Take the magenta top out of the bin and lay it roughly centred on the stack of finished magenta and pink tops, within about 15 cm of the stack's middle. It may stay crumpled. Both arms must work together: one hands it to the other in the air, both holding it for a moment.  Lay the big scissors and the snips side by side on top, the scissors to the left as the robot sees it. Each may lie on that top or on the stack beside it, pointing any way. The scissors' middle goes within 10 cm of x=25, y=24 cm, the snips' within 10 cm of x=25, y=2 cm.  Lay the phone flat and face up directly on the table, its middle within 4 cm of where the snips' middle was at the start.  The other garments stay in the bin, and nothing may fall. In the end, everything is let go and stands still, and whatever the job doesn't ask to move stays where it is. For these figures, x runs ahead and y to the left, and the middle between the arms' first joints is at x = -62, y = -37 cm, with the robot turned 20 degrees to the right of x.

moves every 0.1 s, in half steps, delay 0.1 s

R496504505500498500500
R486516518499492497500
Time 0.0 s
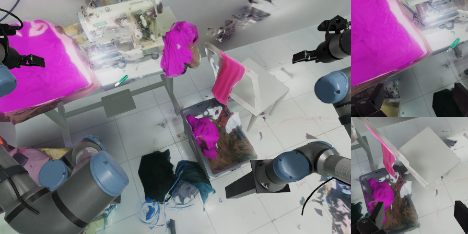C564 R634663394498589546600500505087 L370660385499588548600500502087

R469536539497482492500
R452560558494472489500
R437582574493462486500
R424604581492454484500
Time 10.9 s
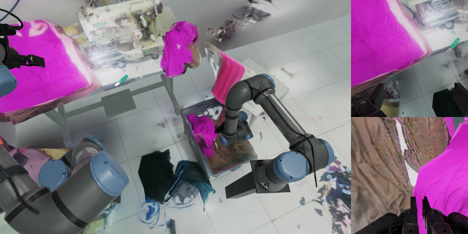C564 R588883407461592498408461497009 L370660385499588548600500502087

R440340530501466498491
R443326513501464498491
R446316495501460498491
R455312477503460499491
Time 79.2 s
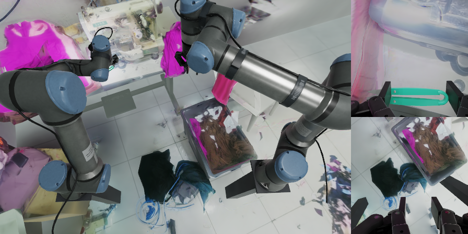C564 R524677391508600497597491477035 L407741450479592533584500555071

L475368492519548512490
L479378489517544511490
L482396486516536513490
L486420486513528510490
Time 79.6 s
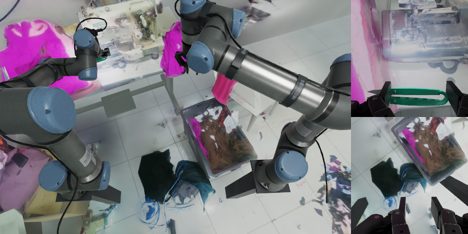C564 R524677391508600497597491477035 L403718449485586548596501528071

L491450490510518508490
L495476496503508503490
L500492500
hold
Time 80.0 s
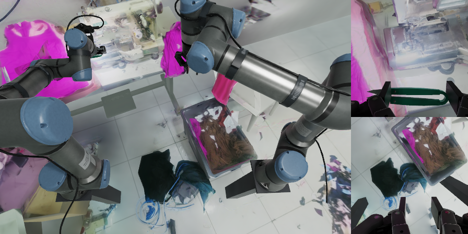C564 R524677391508600497597491477035 L401710447486583554598505518071

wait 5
L495502502
L478514511497508503490
L455528525491516507490
L434546535484524513490
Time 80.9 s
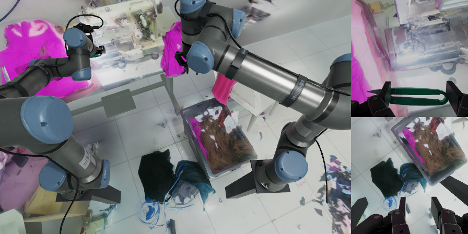C564 R524677391508600497597491477035 L399711448486584553599506515071

L416558541481528514490
L401568541479534513490
L389572539478538511490
L387574534478538511490
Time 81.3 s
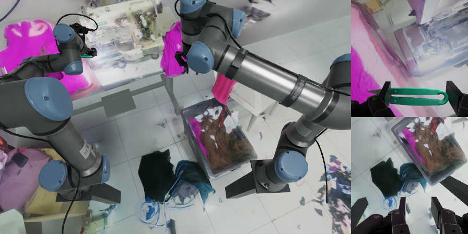C564 R524677391508600497597491477035 L383721456489588545599515495071

L386572529482538508490
L396568522484534507490
L407560516488530504490
L429548510490522503490
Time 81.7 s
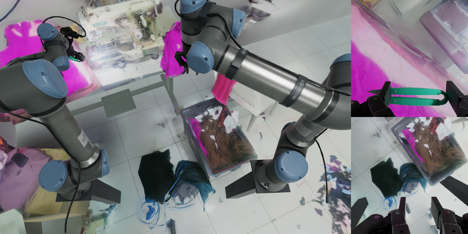C564 R524677391508600497597491477035 L363734461494593537594518471071

L455530505496514500490
L482514501498506499490
L496506500
L500504500
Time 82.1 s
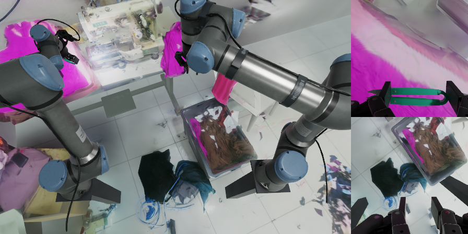C564 R524677391508600497597491477035 L356738462496594535591518463071

hold
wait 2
L498506499
L498510499
L500512500
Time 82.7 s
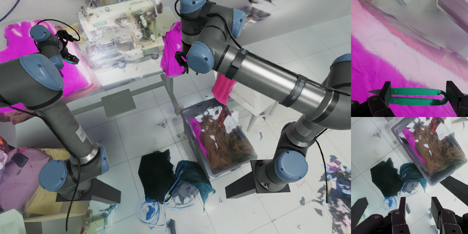C564 R524677391508600497597491477035 L356739462496594535591518463071

L501514498
L501512498
L501510498
L501510498
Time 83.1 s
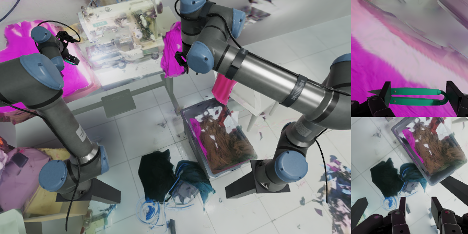C564 R524677391508600497597491477035 L355741462496594535591518463071

L501510498
L501510498
L501508498
L501508498
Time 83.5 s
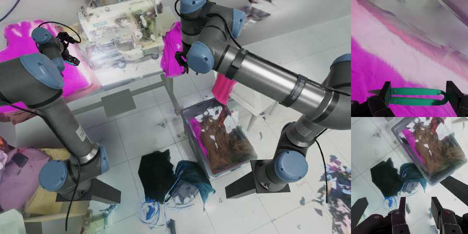C564 R524677391508600497597491477035 L356742462496594535591518463071

L501506498
L500508500
L501508498
L501508498
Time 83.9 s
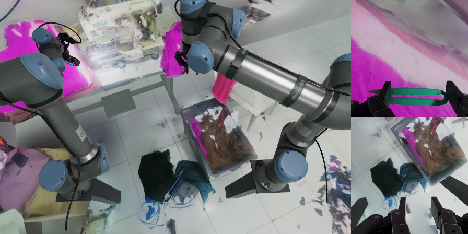C564 R524677391508600497597491477035 L355743462496594535591518463071

L501506498
L500508500
L501508498
L501506498
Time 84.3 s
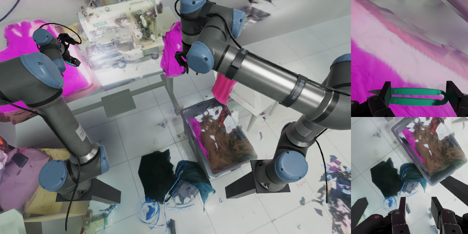C564 R524677391508600497597491477035 L355744462496594535591518463071

hold
hold
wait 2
L500500500499502502515
L500500500499502502515
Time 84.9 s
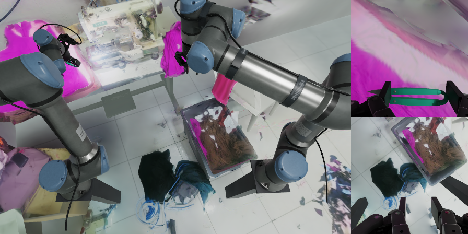C564 R524677391508600497597491477035 L356744462496594535591518462071

L500488500500500500515
L500476500
L499464502
L499462502
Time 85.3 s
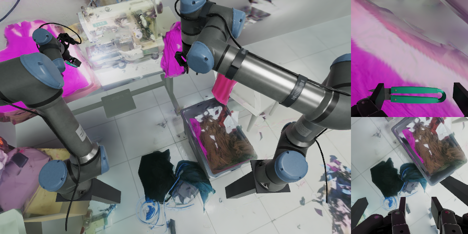C564 R524677391508600497597491477035 L356743461496594534591517462086

L499462502
L500462500
L499466502
L499466502
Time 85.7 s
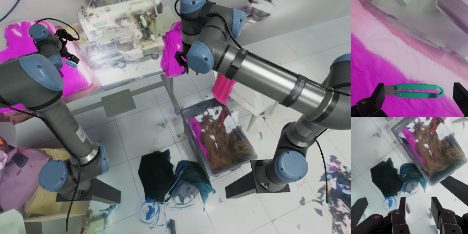C564 R524677391508600497597491477035 L356737461496594534591517462086

L499464502
L499460502
L499460502
L499462502
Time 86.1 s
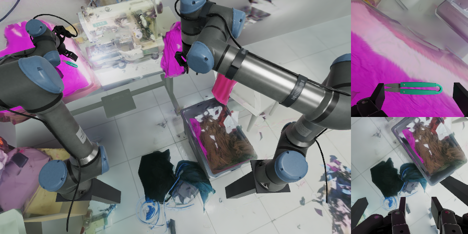C564 R524677391508600497597491477035 L356731461496594534591517462086

L500464500
L500476500
L500486500
L499494502
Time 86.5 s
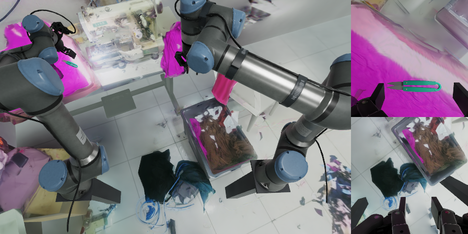C564 R524677391508600497597491477035 L356727461496594534591517462086

L499494502
hold
hold
hold
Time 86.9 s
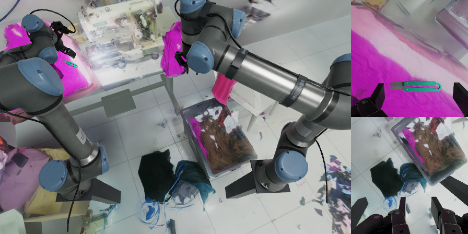C564 R524677391508600497597491477035 L356726462496594535591518462086

hold
L486498488499496502500
L450490454499486502500
L401484399501468503500
L361480344503452503500
L346482296502438505500
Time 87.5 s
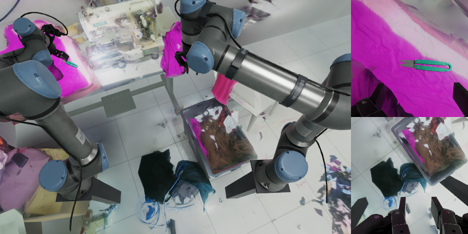C564 R524677391508600497597491477035 L344724450491594534595519474086

L352488260501430507500
L374498239503426508500
L403512231503426508500
L437526243503428508500
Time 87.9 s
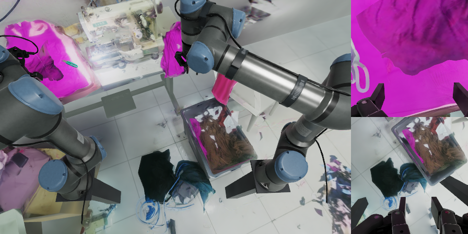C564 R524677391508600497597491477035 L318722406473592527596523517086

L467536268501432507500
L491538306501440507500
L503534354502454505500
L508524412501472503500
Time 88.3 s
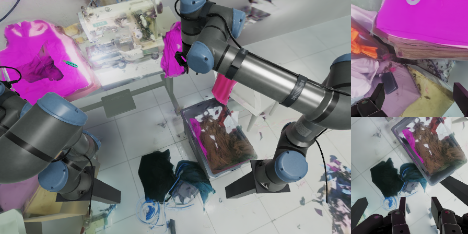C564 R524677391508600497597491477035 L312728365460590514579527555086

L504514463499488502500
L501506492
L501504498
hold
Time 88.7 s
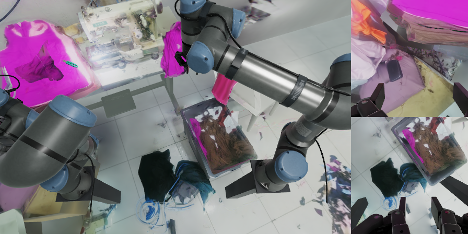C564 R524677391508600497597491477035 L313730358457590510574528561086

hold
hold
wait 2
L496504500
L484512502503498499500
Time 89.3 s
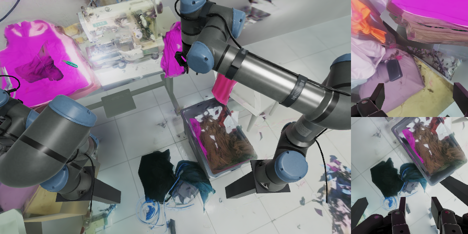C564 R524677391508600497597491477035 L313730357457590510574528561086

L469526502505496498500
L452542500506494496500
L439558497508492497500
L428570492508490497500
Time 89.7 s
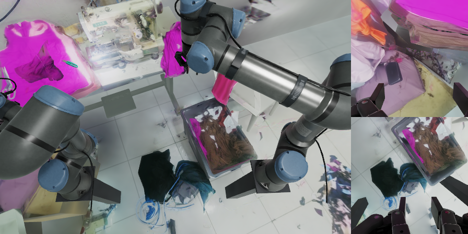C564 R524677391508600497597491477035 L307736358458590512573525564086

L424582486510488497500
L420594478510488496500
L422604470512488496500
L427612461514486497500
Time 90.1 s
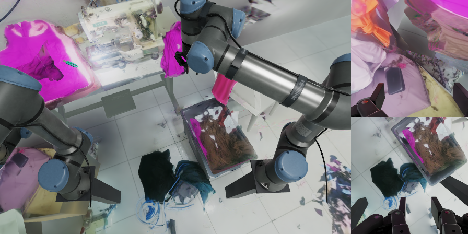C564 R524677391508600497597491477035 L292751355459590515568519571086

L438616455514486497500
L450618449514486497500
L459616447513486499500
L473610446513486499500
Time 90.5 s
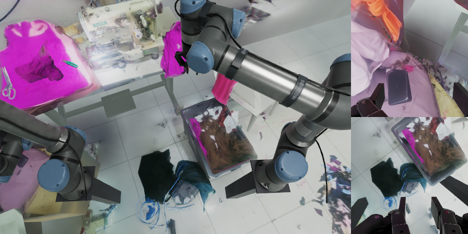C564 R524677391508600497597491477035 L281772347459589519562512578086

L485604446513486499500
L497594449513486501500
L506584455512488503500
L511570461510490502500
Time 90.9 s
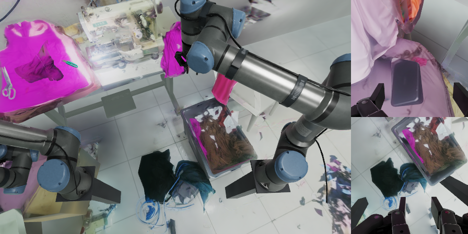C564 R524677391508600497597491477035 L278791337456587523554505584086

L513558469510492502500
L512546475508492501500
L512534481506494500500
L509520489
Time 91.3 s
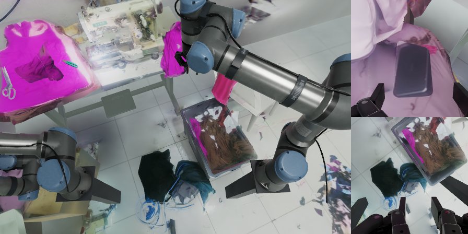C564 R524677391508600497597491477035 L280801331454585526550501587086

L504508495
hold
hold
hold
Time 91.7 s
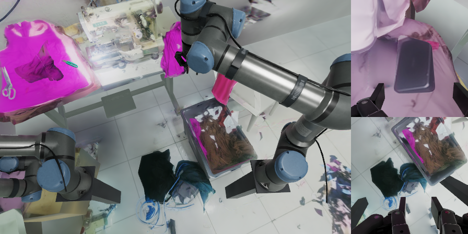C564 R524677391508600497597491477035 L281803330454585526549500587086

hold
L497508503
L492514503
L490518504
L490516504500498500500
L491516505
L492514503
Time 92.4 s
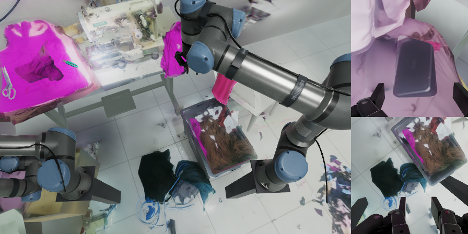C564 R524677391508600497597491477035 L280805331454585526549500587086

L492512503
L492510503
L494510504
L495510502
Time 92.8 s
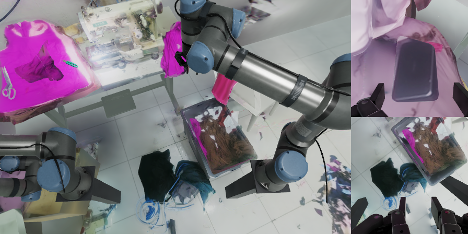C564 R524677391508600497597491477035 L278807332454585526548500587086

L496510500
L496506500
L496506500
L495506502
